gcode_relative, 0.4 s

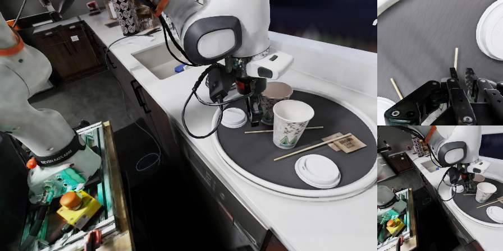R 544 -202 68, 12 -7 -99, 47 88 -1, 19. Camera 253 -518 447, 21 72 -67, 90 -41 -15

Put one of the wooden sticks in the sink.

G91 G1 X0.5 Y-0.1 Z-1.6
